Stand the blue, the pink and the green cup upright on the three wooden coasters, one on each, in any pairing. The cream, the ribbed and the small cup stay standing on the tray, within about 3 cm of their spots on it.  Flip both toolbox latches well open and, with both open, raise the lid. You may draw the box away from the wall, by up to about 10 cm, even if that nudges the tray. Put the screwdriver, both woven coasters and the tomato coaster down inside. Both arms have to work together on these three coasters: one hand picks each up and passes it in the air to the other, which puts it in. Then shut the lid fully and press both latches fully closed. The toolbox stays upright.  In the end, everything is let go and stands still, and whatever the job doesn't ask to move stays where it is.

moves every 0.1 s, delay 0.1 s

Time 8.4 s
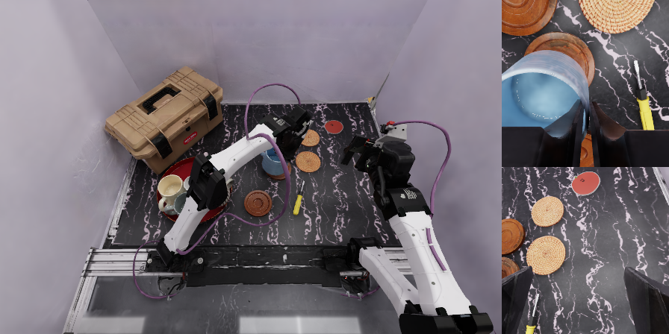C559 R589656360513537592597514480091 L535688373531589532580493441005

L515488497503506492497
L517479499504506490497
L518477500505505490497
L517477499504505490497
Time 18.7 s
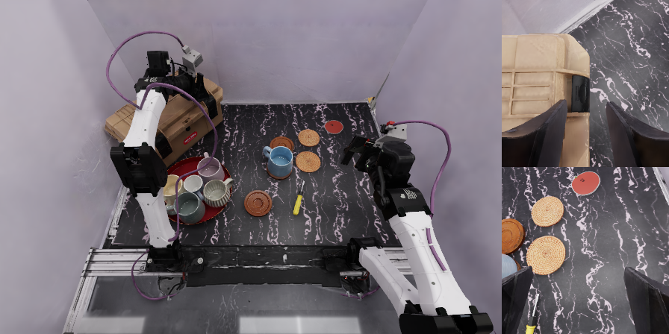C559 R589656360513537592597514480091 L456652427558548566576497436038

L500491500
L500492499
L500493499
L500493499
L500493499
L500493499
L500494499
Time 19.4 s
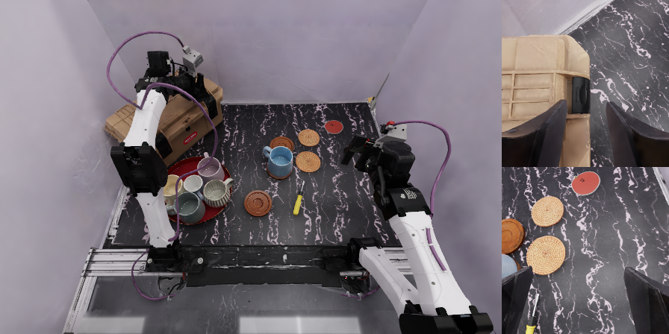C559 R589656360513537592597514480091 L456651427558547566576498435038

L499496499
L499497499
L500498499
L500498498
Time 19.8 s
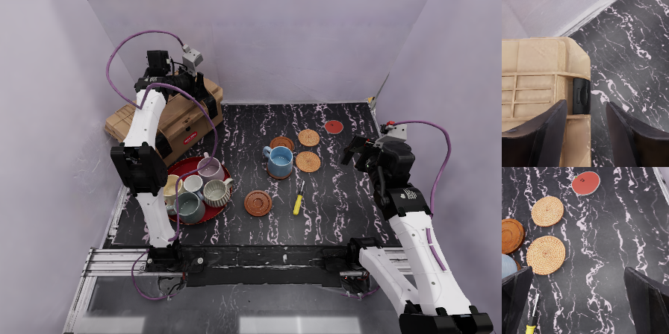C559 R589656360513537592597514480091 L456651428558547567576498435038

L500499498
hold
hold
hold
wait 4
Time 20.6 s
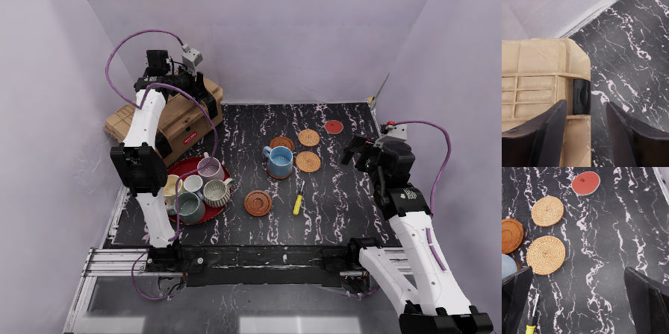C559 R589656360513537592597514480091 L456650427558547567576498435038

L500502499
L500503500
L500504500
L503508506
L505512513500499500500
L508516518
L509521523
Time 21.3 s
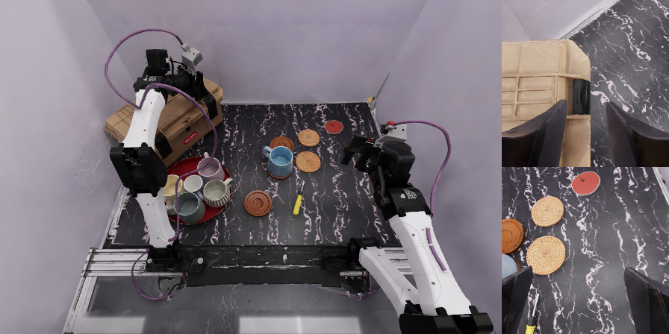C559 R589656360513537592597514480091 L456649427558546567576499435038

L509526524
L506529522500498500500
L503528518
L501528515
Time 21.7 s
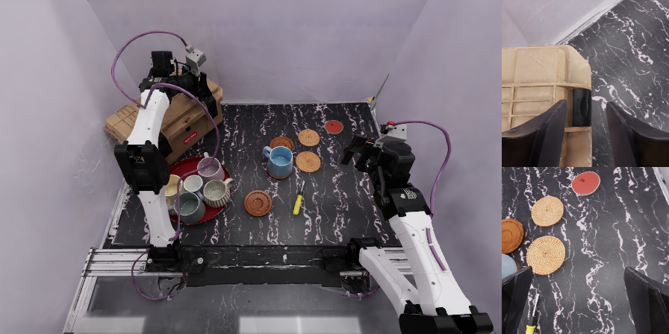C559 R589656360513537592597514480091 L459653431558545568576499435038

L501530512
L501529510
L501527508
L501527506498499501500
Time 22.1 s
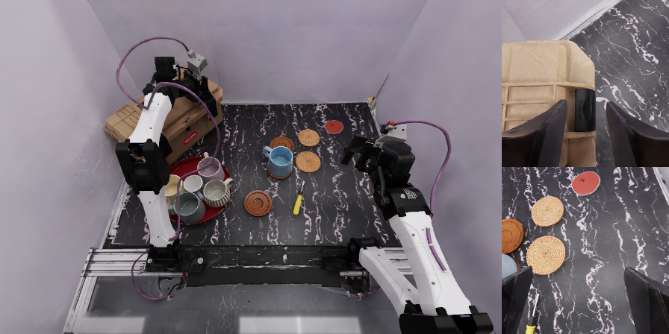C559 R589656360513537592597514480091 L458659432558546567576498435038

L501520505
L500514505
L503513502500498501500
L507512500
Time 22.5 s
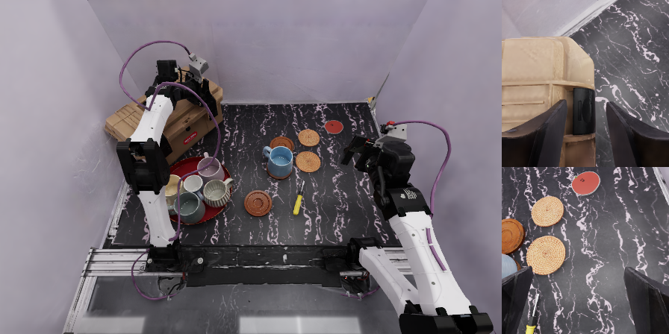C559 R589656360513537592597514480091 L459661432559546567576498435038

L511511496500497501500
L515510493499497500500
L520511489498498500500
L524509486
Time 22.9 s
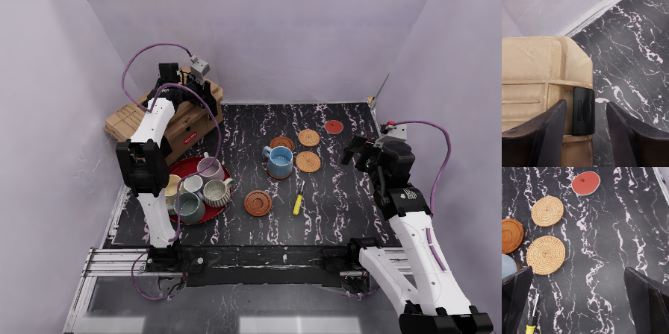C559 R589656360513537592597514480091 L461662430557545569577501436038

L526510485
L526511485
L525513486
L523514487499498498500
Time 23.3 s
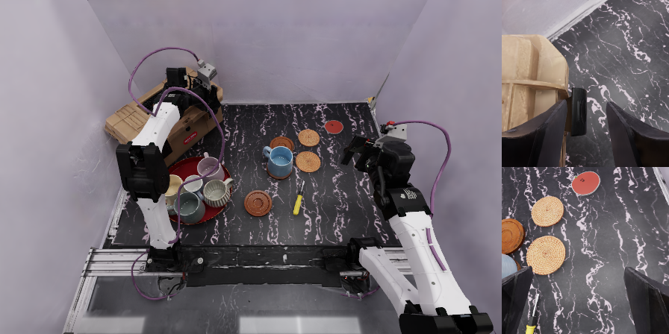C559 R589656360513537592597514480091 L467663425557546568577500436038

L522517488
L521518489
L518520490499499499500
L516522490
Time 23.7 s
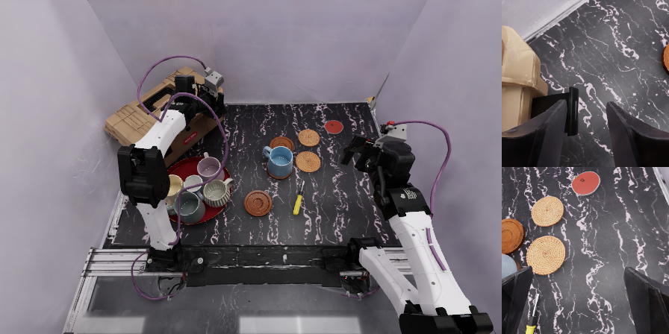C559 R589656360513537592597514480091 L473668421557546568577499436038

L512516493
L508511496
L506504500
L505502501
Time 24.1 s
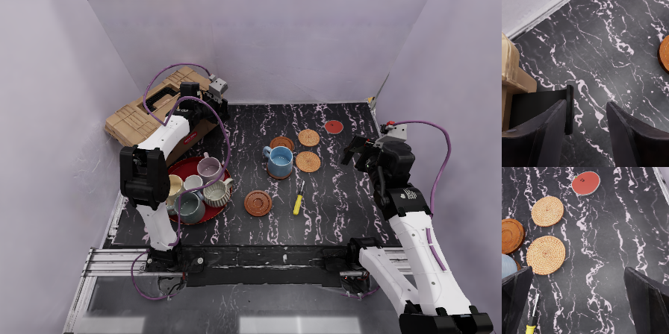C559 R589656360513537592597514480091 L474672419557547567577499436038

L505502501
L505502501
L504502501
L503501500
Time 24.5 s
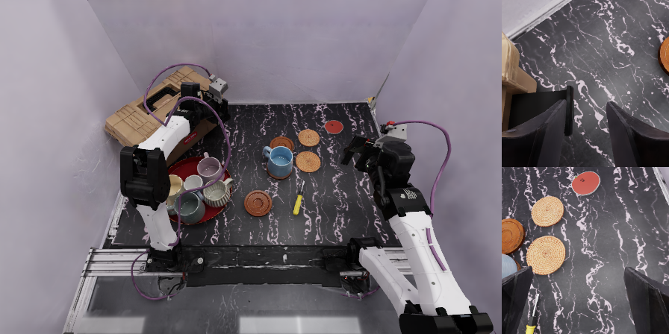C559 R589656360513537592597514480091 L475672419557547568577499437038

L503501500
L503500500
L502500500
hold
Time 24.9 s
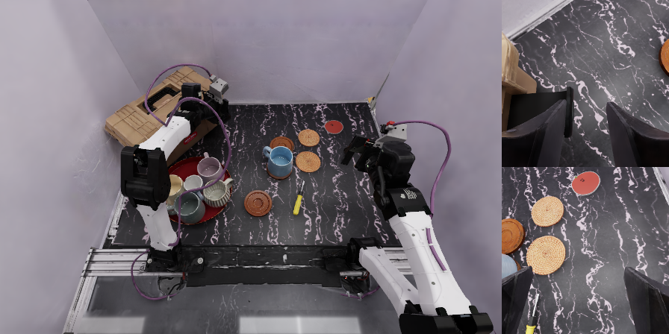C559 R589656360513537592597514480091 L475672419556546569578499437038

L502500499
L502500499
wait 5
L500494496496501501500
L498489493493502501500
L496471493493502501500
L494455494493502501500
L490444495495502501500
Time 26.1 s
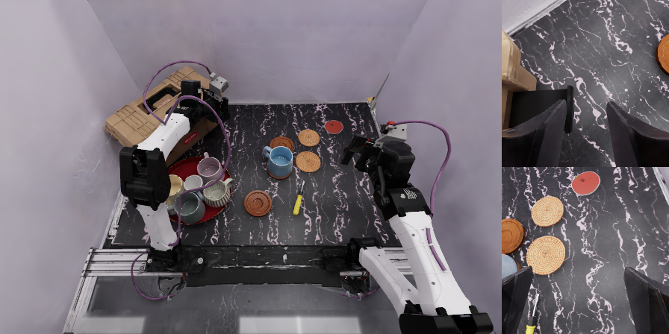C559 R589656360513537592597514480091 L475666418556549566577497437039

L485445495496502502500
L472468486492501505500
L461490478488501507500
L444505466483500510500
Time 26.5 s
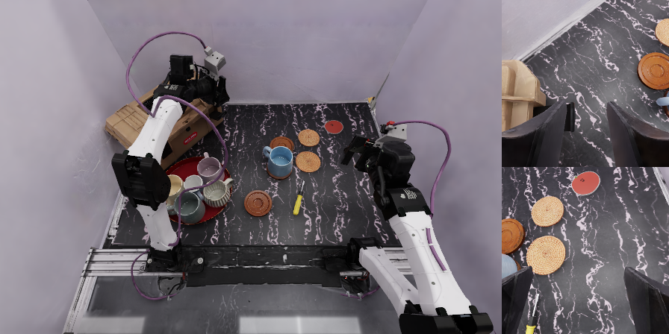C559 R589656360513537592597514480091 L475645416560546565574499433039

L430505457482500512500
L421498448484500513500
L418492441486502513500
L417493437487502513500
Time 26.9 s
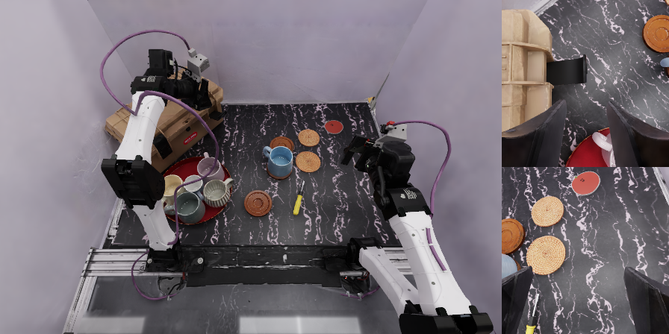C559 R589656360513537592597514480091 L456645406554561558575496434039

L418494436488503513500
L421503439488503512500
L425509442488503511500
L435514449489502509500
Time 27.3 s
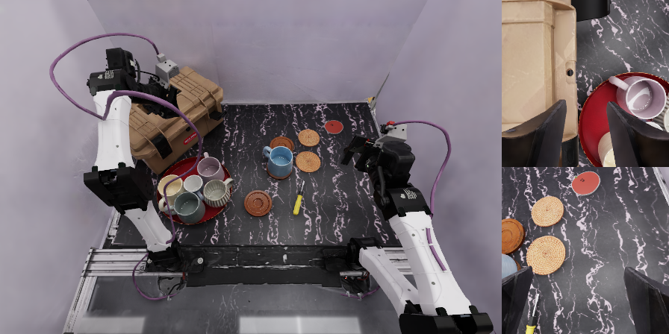C559 R589656360513537592597514480091 L431643392546570554576500435039

L444514455491502508500
L458513465492501506500
L468513471493500504500
L481517479493499502500
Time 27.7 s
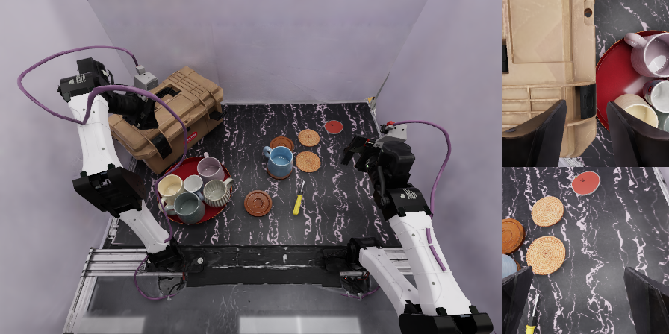C559 R589656360513537592597514480091 L418646385541575551576502436039

L489521485493499501500
L492517488494499501500
L490509493497499502500
L489504494498499502500
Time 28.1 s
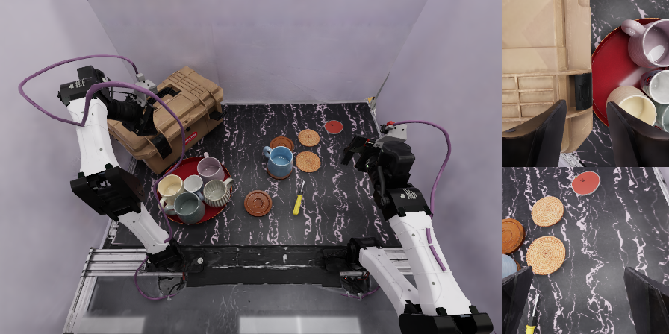C559 R589656360513537592597514480091 L417650382542577548576498435039

L489503493498499502500
L490503492498499502500
L490503492497499502500
L491503493497499502500
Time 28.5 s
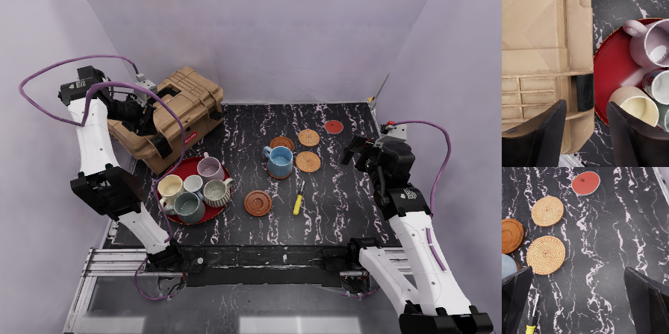C559 R589656360513537592597514480091 L417650382542577548576500435039

L492503493497498501500
L495503494497499501500
L498502496
L500501498
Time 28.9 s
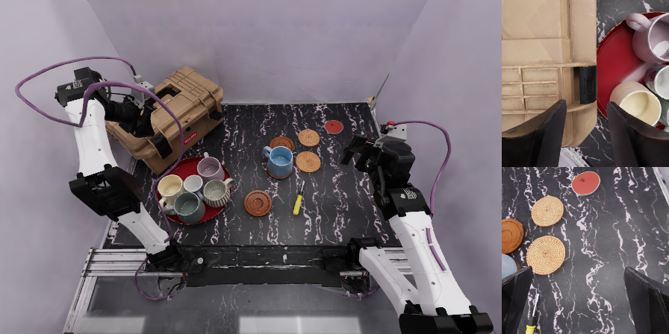C559 R589656360513537592597514480091 L415651381540578547577499436039

hold
hold
L500499502
L500499502
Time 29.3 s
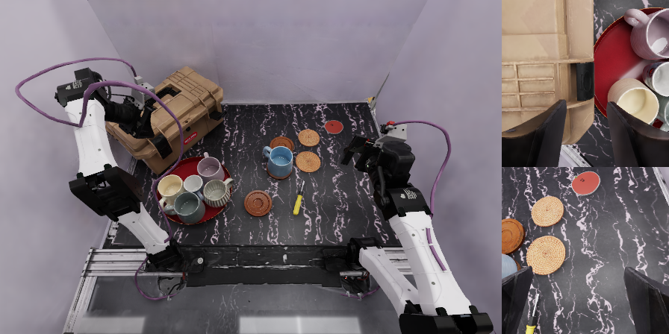C559 R589656360513537592597514480091 L415651380540579547577499436039

L500499502
L500499502
L500500502
hold
L500502501
L500502501
L502506507501499500500
L504510512503499500500
L507516513
